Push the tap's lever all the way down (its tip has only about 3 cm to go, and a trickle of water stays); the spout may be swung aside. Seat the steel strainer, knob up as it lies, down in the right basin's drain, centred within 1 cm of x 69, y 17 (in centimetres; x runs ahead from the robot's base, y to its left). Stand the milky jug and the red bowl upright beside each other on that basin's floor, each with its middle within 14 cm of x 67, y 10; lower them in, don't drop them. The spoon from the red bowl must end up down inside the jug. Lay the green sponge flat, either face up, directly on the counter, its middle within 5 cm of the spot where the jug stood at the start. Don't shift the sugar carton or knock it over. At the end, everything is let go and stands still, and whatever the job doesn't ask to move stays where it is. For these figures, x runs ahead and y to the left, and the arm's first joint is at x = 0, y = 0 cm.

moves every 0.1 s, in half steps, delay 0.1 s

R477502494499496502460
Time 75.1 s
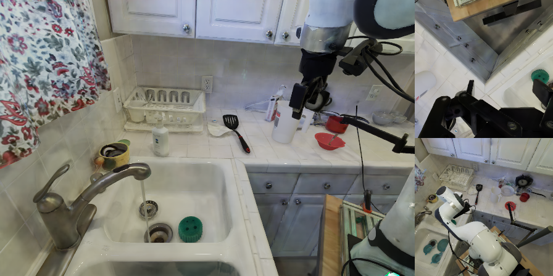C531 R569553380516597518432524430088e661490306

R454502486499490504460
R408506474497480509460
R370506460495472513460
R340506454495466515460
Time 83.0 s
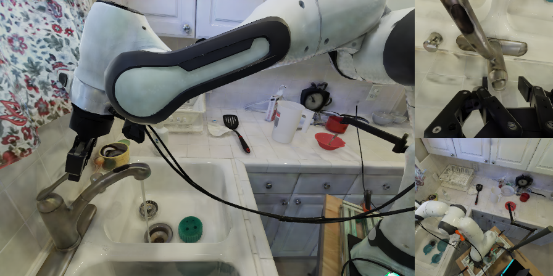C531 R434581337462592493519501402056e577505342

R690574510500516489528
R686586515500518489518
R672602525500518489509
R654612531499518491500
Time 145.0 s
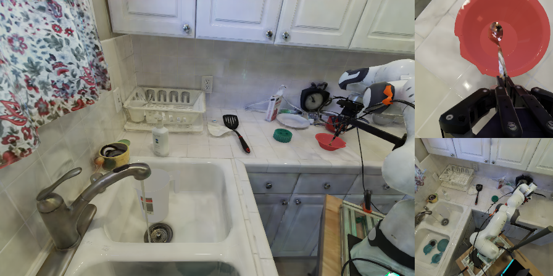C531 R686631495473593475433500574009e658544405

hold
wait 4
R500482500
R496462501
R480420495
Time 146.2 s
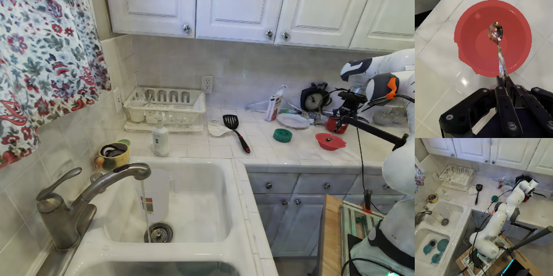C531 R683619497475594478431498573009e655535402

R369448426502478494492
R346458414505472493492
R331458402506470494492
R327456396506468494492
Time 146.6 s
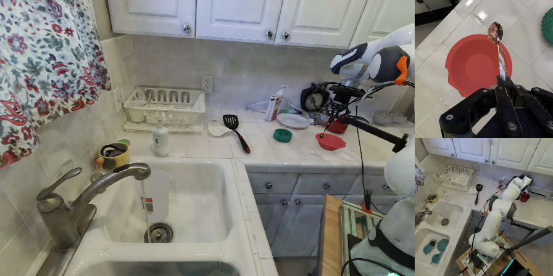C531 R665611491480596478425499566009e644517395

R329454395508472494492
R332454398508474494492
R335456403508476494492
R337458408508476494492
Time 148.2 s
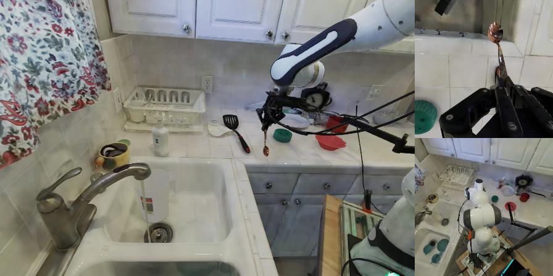C531 R565604447487599502402488482009e622485352

R326486445515462512492
R326488447514464509492
R323490450514464509492
R319496455514462509492
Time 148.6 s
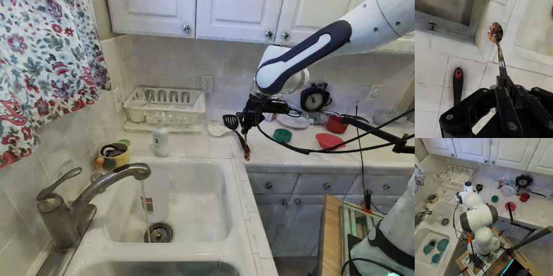C531 R541604436482598507408486462009e618485349

R315498460516458510492
R311498465518456509492
R306498465518454509492
R305500465518452509492
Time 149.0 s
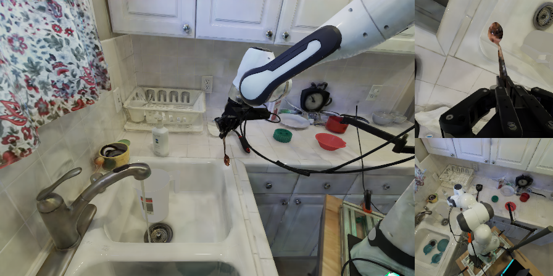C531 R517604425476596511419486443009e612487351

R302500466518452510492
R300500465518452510492
R299500467518450510492
R296500466519450511492
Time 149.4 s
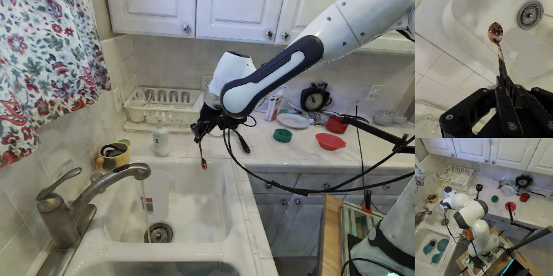C531 R492604415469594514436490424009e603492355

R299502467518452510492
R305502469518454510492
R324502476516460510492
R340500484514466509492
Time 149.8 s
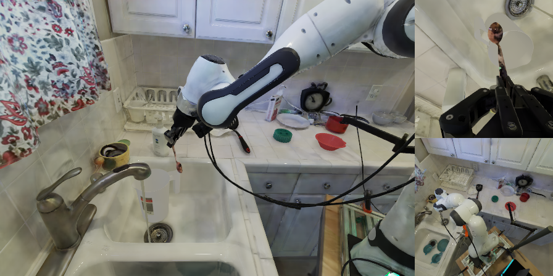C531 R468605406461591514457495410009e592499358

R369500494510474508492
R389498501508478507492
R421496512505486504492
R445494519503492503492
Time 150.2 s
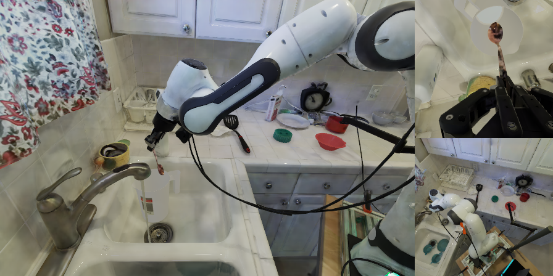C531 R453606401456589513470499405009e584505360

R460492522
R469492521
R474490518
R475492517
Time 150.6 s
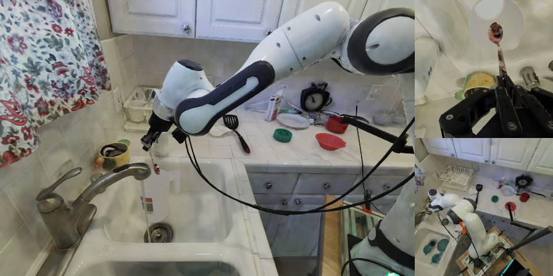C531 R450606401455589513472500404009e582508361

R478492515
R482490515
R487488512
R494488511
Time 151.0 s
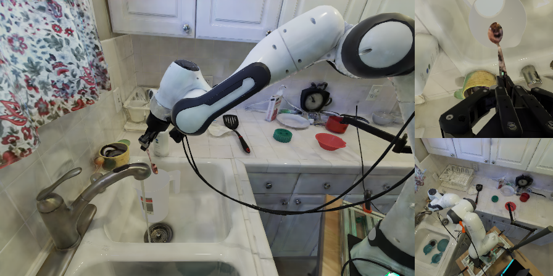C531 R447606402455589513472500404009e581509362

R498490506
R502496501
R503500497
R504502495
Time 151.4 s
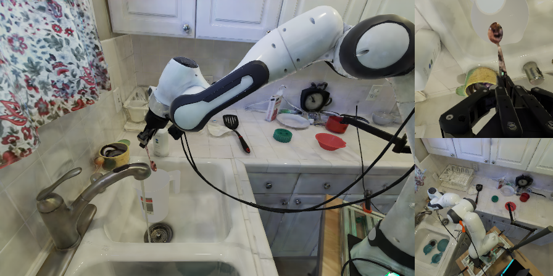C531 R446605404455588513472500404009e580510363

R505502498
R505502498
R505502498
R505502498
R505502498
R504500499
hold
R503496499
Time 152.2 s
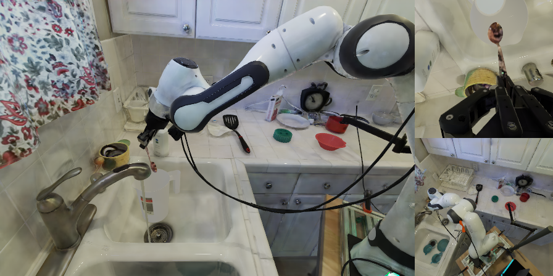C531 R446606403455589512472500404009e580510363

R502496501
R502496501
R502496501
R501518496
R500538494
R500588489
R493630489
R488668492
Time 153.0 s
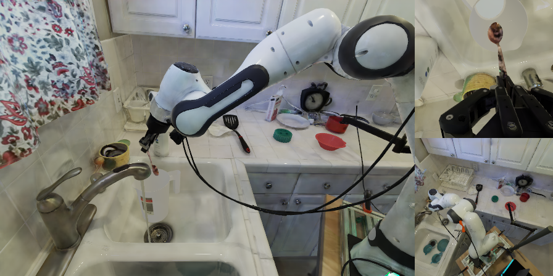C531 R448611402456589512473500404009e579512363

R483688494
R480676497501504504492
R478658503501504504492
R472622507502504505492
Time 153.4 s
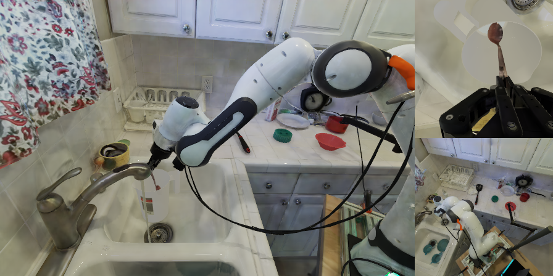C531 R450637400457590511474500403009e573521366

R469596510502504505492
R467572509504504508492
R467558509502504507492
R469538508502504505492
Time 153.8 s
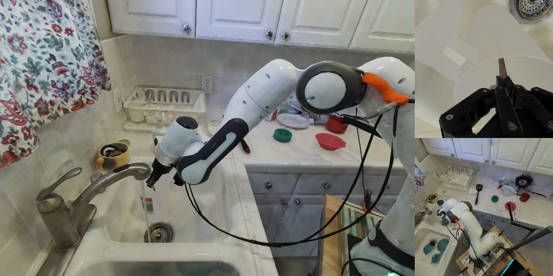C531 R450651400457590511474499403009e568531367

R474524508502504505492
R474512508502504505492
R476506507502504505492
R478506507502504505492
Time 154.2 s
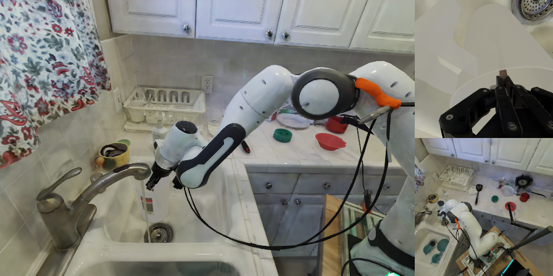C531 R449654400457589511474499403009e567534367

R479508505503504503492
R482510504
R487510502
R493506502
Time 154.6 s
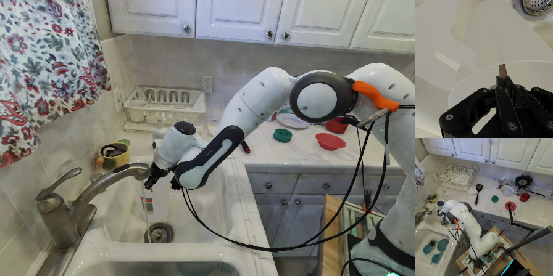C531 R447655401456589513473500404009e566535367

R497502503
R502498505
R503496503
R504496499
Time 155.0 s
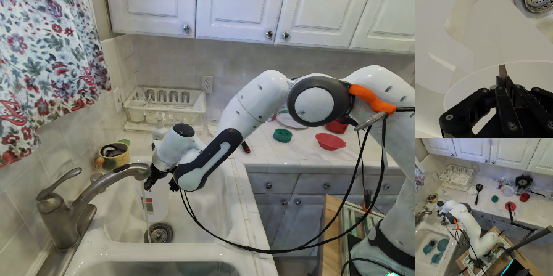C531 R446656401455588513472500404009e565537366

R505498498
R505498498
R505498498
R505498498
R505498498
R505498498
R505498498
R505498498
R505498498
R505498498
R505498498
R503496499
R503496499
hold
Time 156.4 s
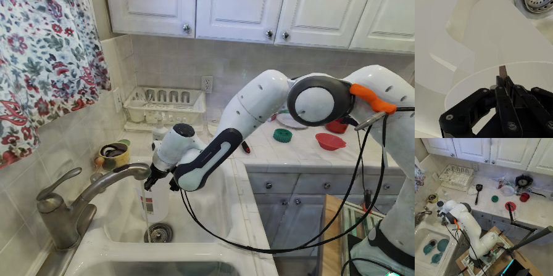C531 R446655401455588513472500404009e565536366

hold
hold
hold
hold
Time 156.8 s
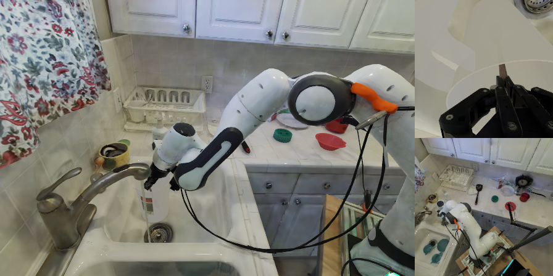C531 R447655401455589513472500404009e565536366

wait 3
R500502500500500500516
R500502500500500500516
R500502500500500500515
R500502500500500500505
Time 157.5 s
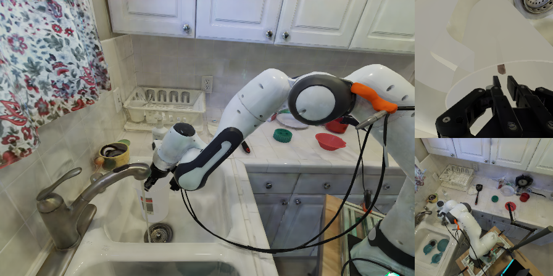C531 R447655401455589513472500404022e565536366

hold
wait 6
R502480501
R504460499
R515414499
